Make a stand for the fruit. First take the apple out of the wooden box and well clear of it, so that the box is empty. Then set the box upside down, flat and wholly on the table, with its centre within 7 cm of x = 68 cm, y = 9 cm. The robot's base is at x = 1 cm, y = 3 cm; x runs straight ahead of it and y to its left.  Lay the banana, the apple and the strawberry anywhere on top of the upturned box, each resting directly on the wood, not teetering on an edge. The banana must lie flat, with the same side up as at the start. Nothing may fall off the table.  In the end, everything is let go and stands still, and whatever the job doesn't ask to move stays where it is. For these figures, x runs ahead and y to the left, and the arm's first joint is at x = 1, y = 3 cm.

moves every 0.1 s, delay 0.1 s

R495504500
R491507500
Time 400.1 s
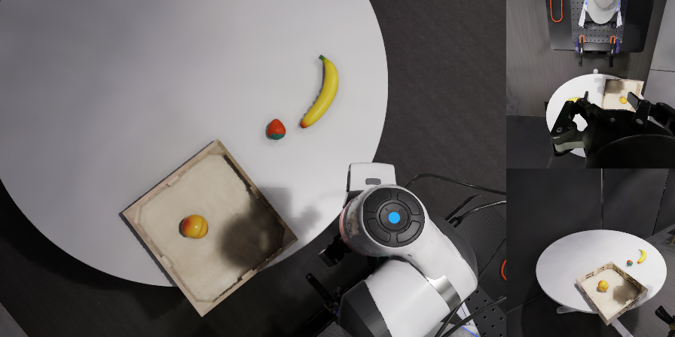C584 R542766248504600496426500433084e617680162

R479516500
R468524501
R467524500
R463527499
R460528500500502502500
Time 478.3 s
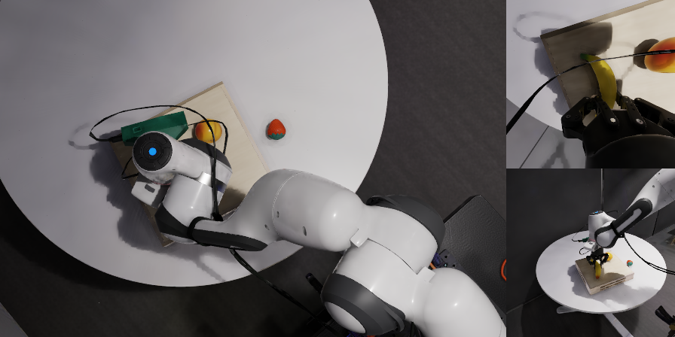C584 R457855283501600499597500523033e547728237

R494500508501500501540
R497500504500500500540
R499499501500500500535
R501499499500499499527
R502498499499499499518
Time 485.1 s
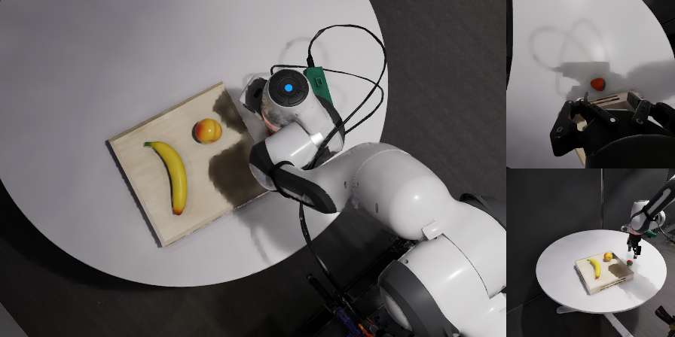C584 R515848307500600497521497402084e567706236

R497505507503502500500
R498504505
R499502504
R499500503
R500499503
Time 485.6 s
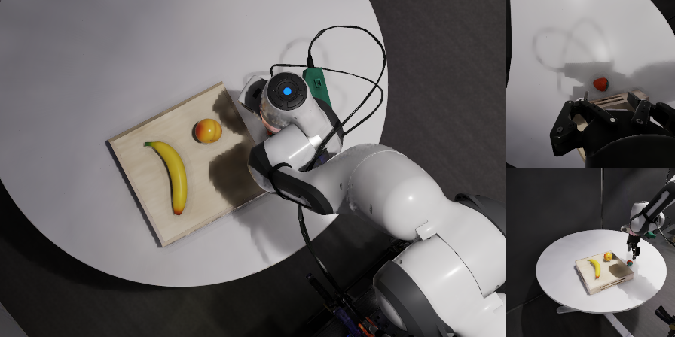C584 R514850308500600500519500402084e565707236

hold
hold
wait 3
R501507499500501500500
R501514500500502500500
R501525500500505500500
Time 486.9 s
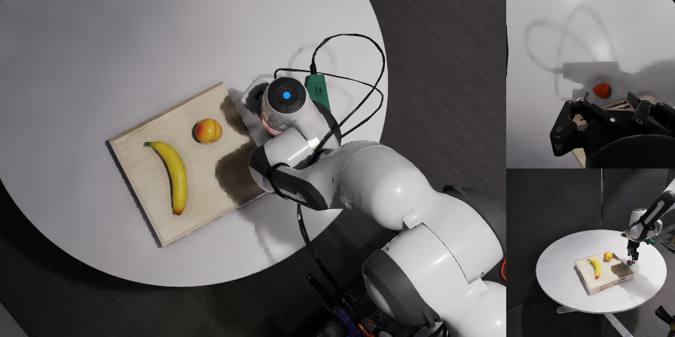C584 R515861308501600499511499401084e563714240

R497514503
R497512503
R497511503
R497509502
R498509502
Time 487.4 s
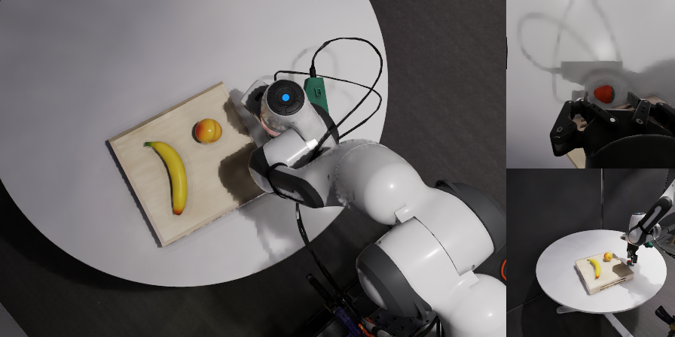C584 R515866309501600499510499401084e562717242

R498509502
R498507502
R498505502
R498503502
R498501502
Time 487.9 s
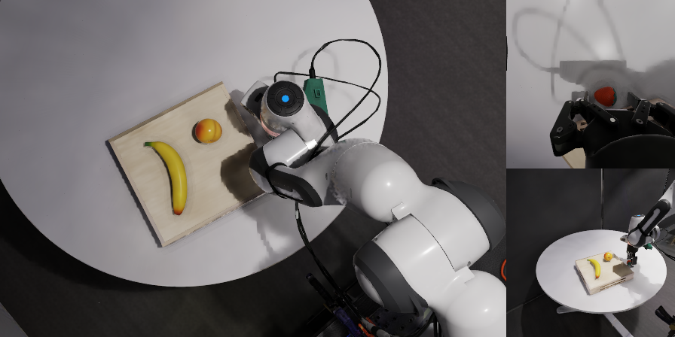C584 R515868309500600500510499401084e561719243

R498500501
R498500500500501500460
R499500499500501500460
R499500499500501500460
R500500499500500500460
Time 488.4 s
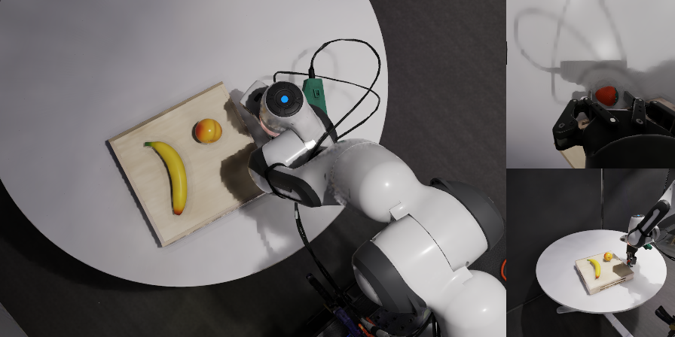C584 R514868309500600500510500400063e561719243

R500500499499500500460
R500500499499500501460
R501500499499500500460
R501500499499500500460
R501500499500500500460
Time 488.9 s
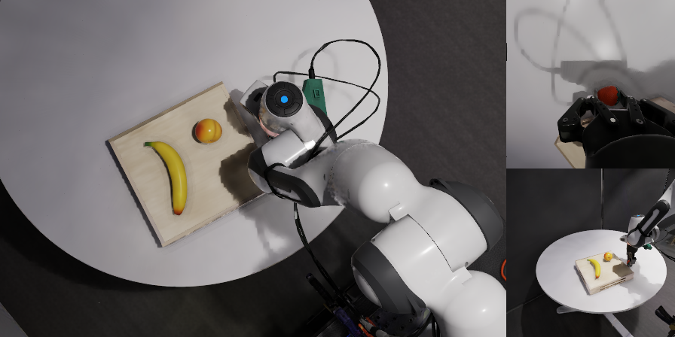C584 R514868309500600500509500400049e561719242

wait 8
R501493499
R501487499
R500468498
R498449497500501500490
R490434485499504500490
R483426471498506499490
R476440459498508499490
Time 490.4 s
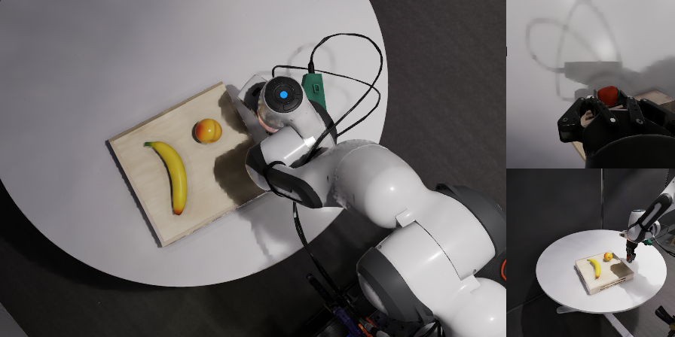C584 R511856310499600501507502400049e561713238

R473457451498508499490
R473474450498509499490
R484486462498507498490
R485492466499507498490
R483494467499507499490
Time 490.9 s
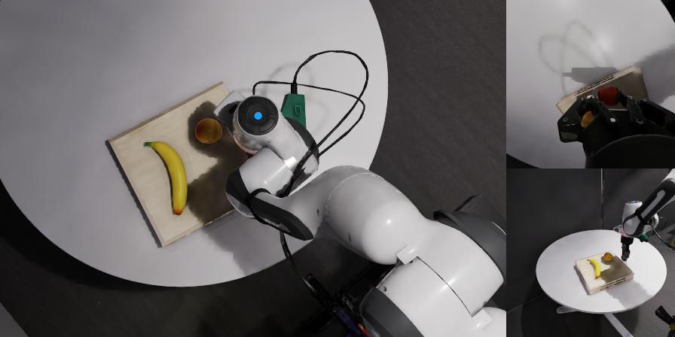C584 R499847296499600501500501400049e559705229

R479494464499507499490
R477497464500506499490
R478500468500505499490
R482502474500504499490
R488502482501504500490
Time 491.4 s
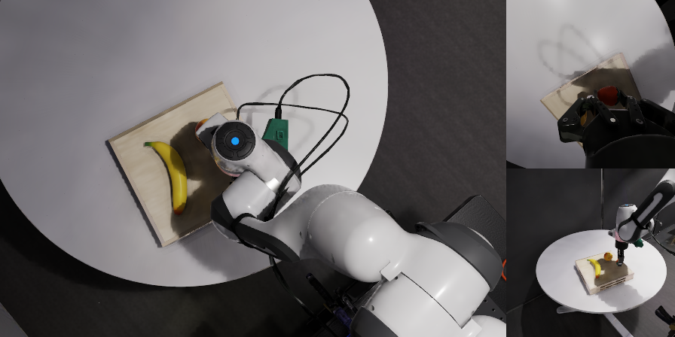C584 R490848284500600499494499400049e555705226

R493506490501503500490
R496509495
R497511497
R497511498
R496510499
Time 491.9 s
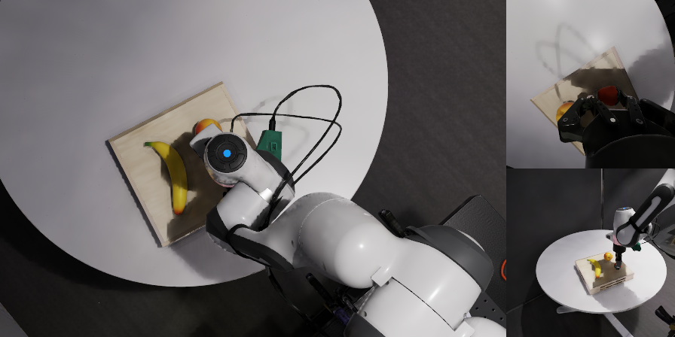C584 R489851281500600499493499400049e553706225

R496507500
R496506501
R496506502
R496505502
R496503502
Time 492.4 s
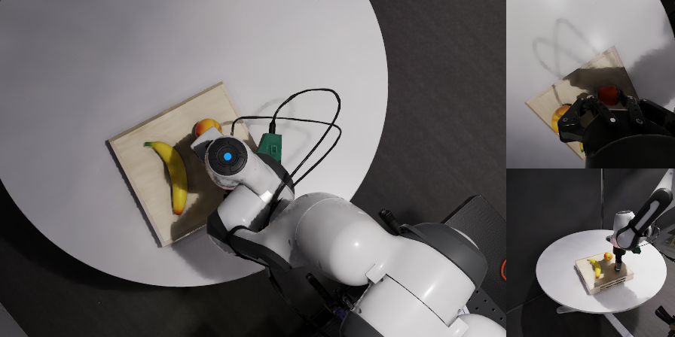C584 R489854280500600499493499400049e552707226

R495501503
R495500503
R495499503
R495499503501501500535
R496499503501501500535
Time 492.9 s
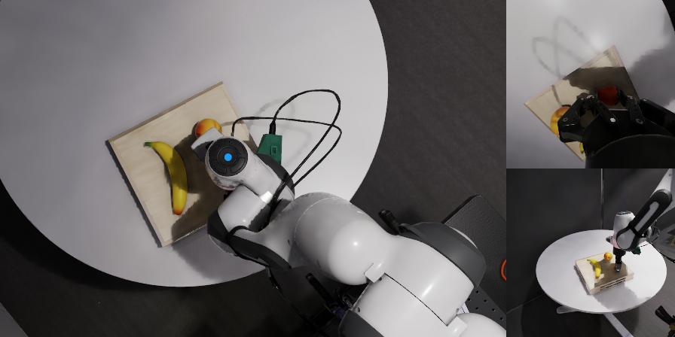C584 R488855280500600499492499400049e552708226

R497500503501501500535
R499500502501500500528
R500501502501500499519
R501501501500499499511
hold
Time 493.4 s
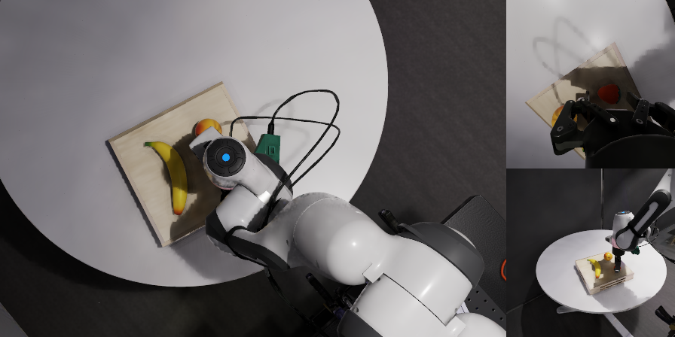C584 R487855281500600500491500400084e551708226

hold
hold
hold
hold
hold
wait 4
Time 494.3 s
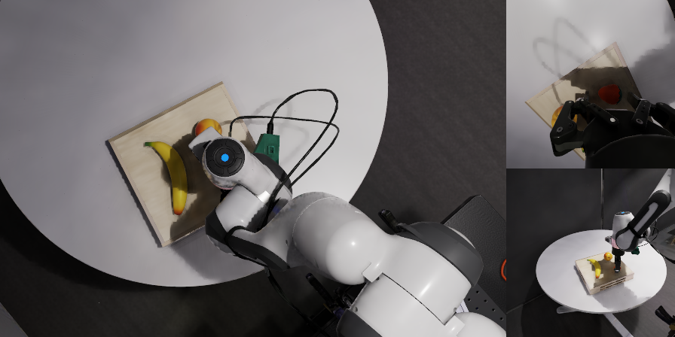C584 R487855281500600500492500400084e551708226

hold
hold
R500492500
R500485500
R500467499
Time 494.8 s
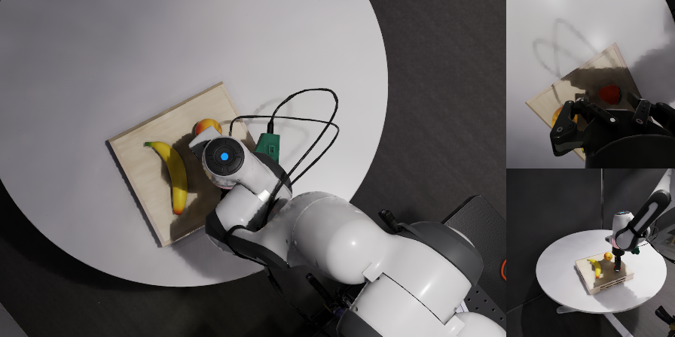C584 R487854281501600500492500400084e552707225

R501450498
R505435493
R510427488
R520428477
R529432468
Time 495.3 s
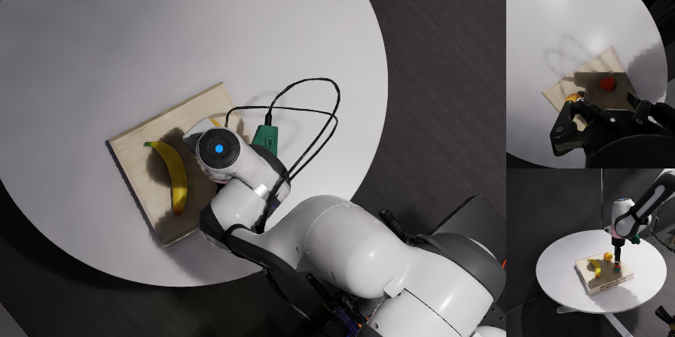C584 R487835282501600500492500400084e558699220

R535440460
R538446455
R534458460
R529468465
R521481475
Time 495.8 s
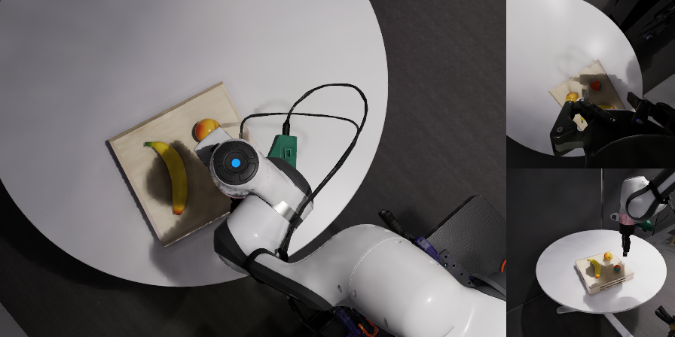C584 R496817272502600500493500400084e569686209

R513490482
R508496487
R505499489
R503499490
R502498491
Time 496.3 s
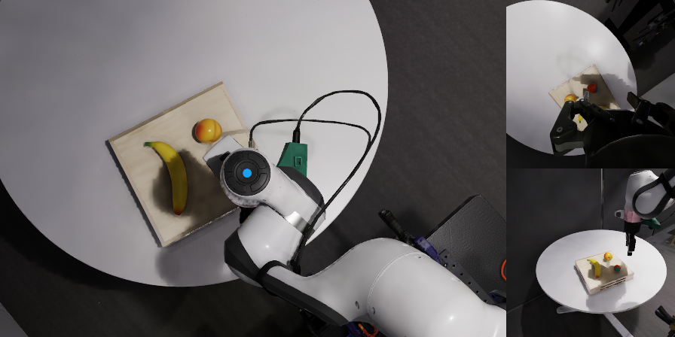C584 R499815270502600500493500400084e573683205

R502498493
R501497495
R500498497
R498499499
R497501500
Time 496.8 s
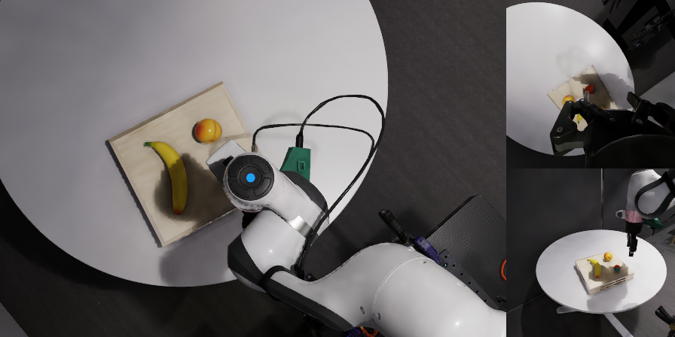C584 R500814268501600499492499400084e574683204

R497502501
R498502501
R498502501
R499501501
R499501501
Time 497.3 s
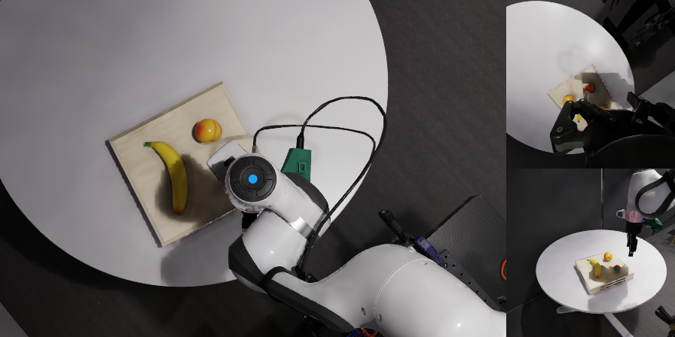C584 R499814268500600500492500400084e575682204

R499502501
R499501501
R499501501
R499501501
R499501501
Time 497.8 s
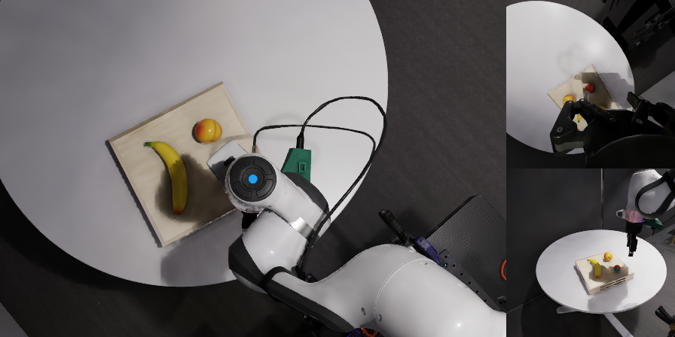C584 R499814268500600500492500400084e575682204

R499501501
R499501501
R499501501
hold
hold
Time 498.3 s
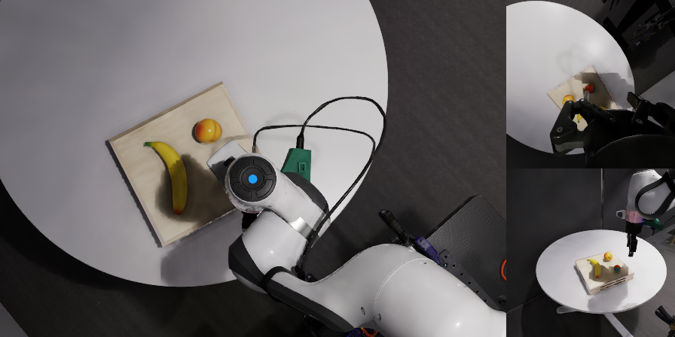C584 R499815267500600500492500400084e574682204

done
